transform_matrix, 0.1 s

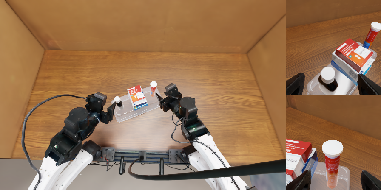R 289 -98 246, 80 52 -29, 56 -83 6, 57. L 212 147 295, 83 -37 -42, -38 -92 5, 59. Camera -8 -21 874, 41 3 -91, 3 -100 -2
right matrix: 0.209 0.559 0.802 0.289 0.206 -0.827 0.523 -0.098 0.956 0.056 -0.288 0.246; gripper: 0.057
left matrix: 0.410 -0.384 0.827 0.212 -0.121 -0.922 -0.368 0.147 0.904 0.051 -0.425 0.295; gripper: 0.059

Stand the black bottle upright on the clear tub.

right matrix: 0.211 0.559 0.802 0.289 0.207 -0.827 0.522 -0.098 0.955 0.056 -0.290 0.246; gripper: 0.058
left matrix: 0.443 -0.378 0.813 0.215 -0.138 -0.925 -0.355 0.147 0.886 0.045 -0.462 0.284; gripper: 0.060
